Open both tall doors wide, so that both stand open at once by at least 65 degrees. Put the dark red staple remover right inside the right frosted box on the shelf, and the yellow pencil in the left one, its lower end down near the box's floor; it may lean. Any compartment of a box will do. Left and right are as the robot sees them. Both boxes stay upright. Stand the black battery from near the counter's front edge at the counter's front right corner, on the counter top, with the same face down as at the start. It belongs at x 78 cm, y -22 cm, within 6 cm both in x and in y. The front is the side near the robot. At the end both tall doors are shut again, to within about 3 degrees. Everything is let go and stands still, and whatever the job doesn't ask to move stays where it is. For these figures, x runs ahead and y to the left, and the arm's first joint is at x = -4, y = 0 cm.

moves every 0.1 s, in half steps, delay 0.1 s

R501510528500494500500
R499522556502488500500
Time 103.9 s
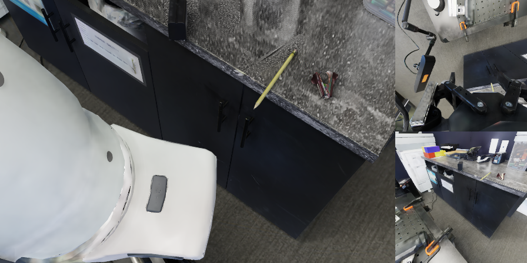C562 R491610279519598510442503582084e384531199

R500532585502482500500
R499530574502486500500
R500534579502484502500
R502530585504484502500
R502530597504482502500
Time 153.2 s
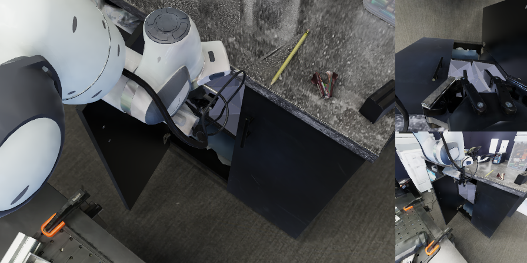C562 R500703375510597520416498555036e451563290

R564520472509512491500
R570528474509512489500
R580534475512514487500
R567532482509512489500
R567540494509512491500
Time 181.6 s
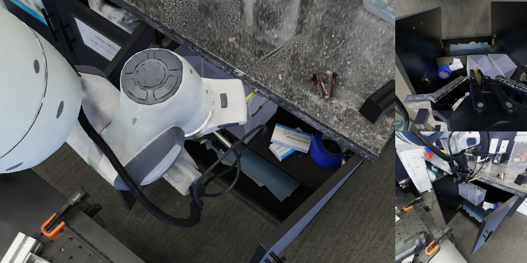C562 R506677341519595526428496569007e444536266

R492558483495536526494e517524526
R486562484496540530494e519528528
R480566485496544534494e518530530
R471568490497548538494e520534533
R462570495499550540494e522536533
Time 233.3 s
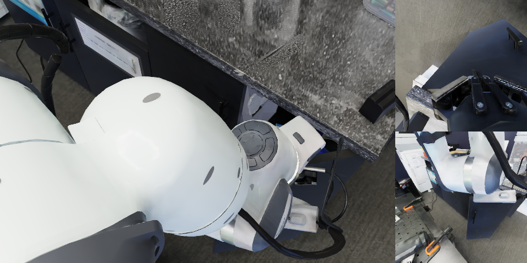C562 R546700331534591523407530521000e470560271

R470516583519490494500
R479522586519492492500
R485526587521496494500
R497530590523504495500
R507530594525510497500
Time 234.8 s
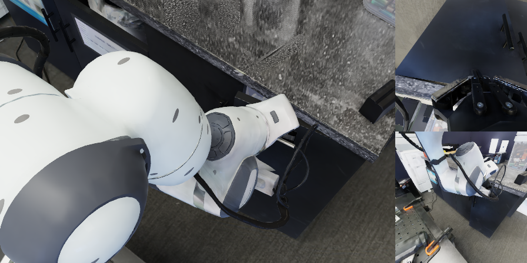C562 R545701361544577546416517551000e466575285

R515524544517514506500
R515526540517516506500
R516528536517516508500
R512528530513512506500
R511528524510508503500
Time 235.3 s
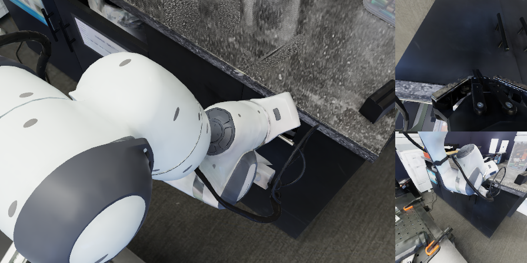C562 R546700365545575548420510560000e466578286

R510528519506504503500
R508526517
R506526517
R506526517
R506524515
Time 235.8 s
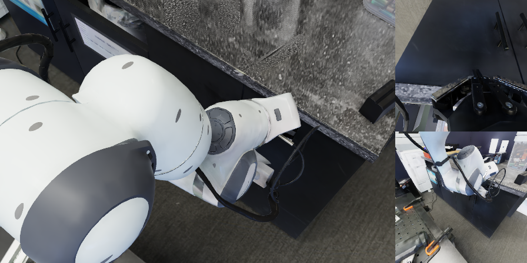C562 R547702366545575548421508561000e467580286

R507518511
R505508507
R503500504
R500494502
R500492500
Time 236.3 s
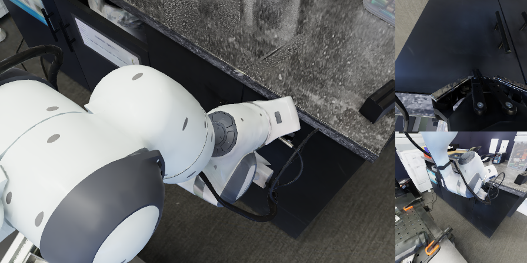C562 R548705367545575549421507561000e468583286

R500492500
R483480478499504506540
R469470460497508510540
R456462446496510514540
R454466446494508513540
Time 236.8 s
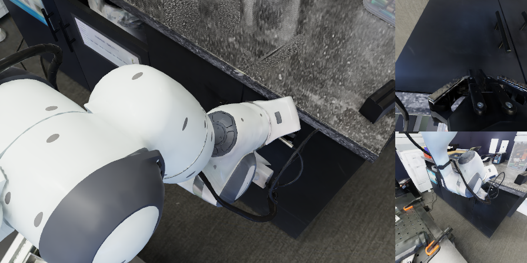C562 R547704366545575548422507563024e468581286

R449468441494508515540
R449472441494510515540
R451478442494510517536
R454480446494510515524
R458482451494508515512
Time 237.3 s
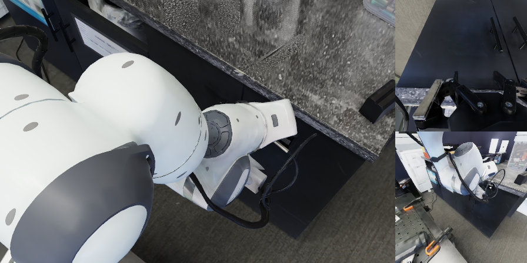C562 R543699361543577546424504565083e466574284

R461484453494508513500
R461486455494508513500
R463486457494508513500
R463486459494508513500
R466488462494508513500
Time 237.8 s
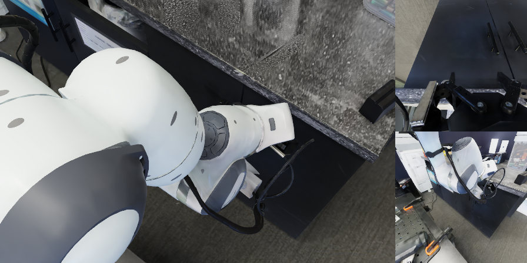C562 R540698358542579545425502566084e466569282

R470490466495506511500
R472492468495506509500
R475492473495504509500
R475494473495504507500
R477494475497504508500
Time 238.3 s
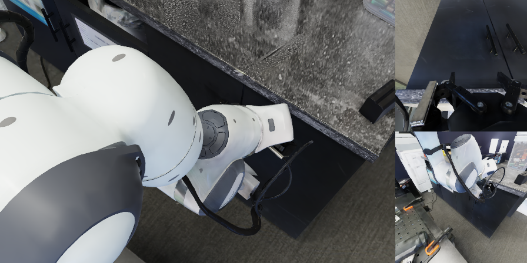C562 R540697357541580544426502567084e465567281

R477494475497504508500
R479494475497504508500
R482496480497502506500
R487498488
R493500495
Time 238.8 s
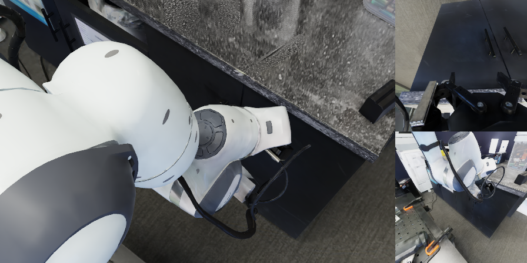C562 R537696354539582542427500568084e465565280

R498504500
R502506502
R503504504
R505504505
R505504505
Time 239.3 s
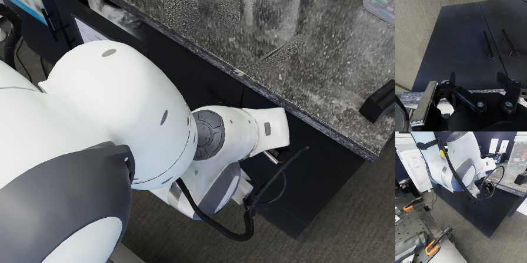C562 R536696353539582542427500568084e464564280

R503504506
R503504506
R503504506
R505504505
R505504505
R505504505
R505504505
R505504505
R504504502
R502504502
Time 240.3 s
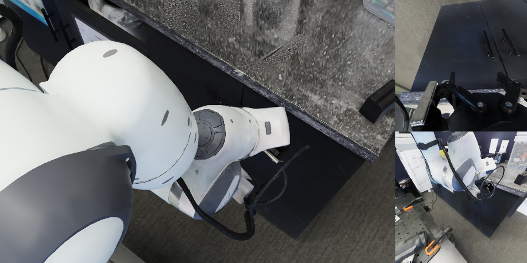C562 R536696354539582542427500568084e465564280

hold
hold
hold
hold
hold
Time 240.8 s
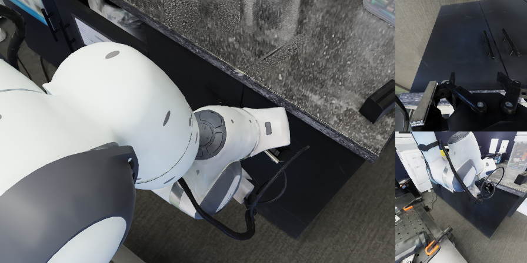C562 R537697354539582542427500568084e465565280

hold
hold
hold
hold
hold
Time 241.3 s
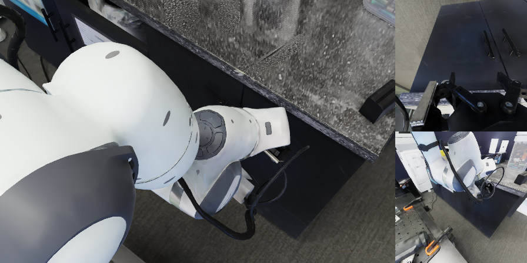C562 R537697354539582542427500568084e465565280

hold
hold
hold
hold
hold
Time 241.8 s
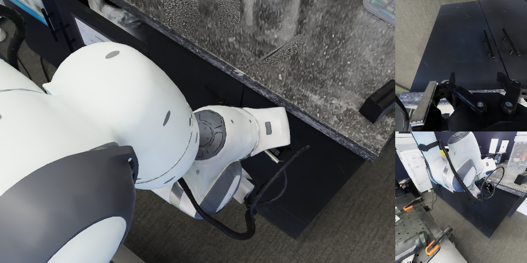C562 R537697354539582542427500568084e465565280

done
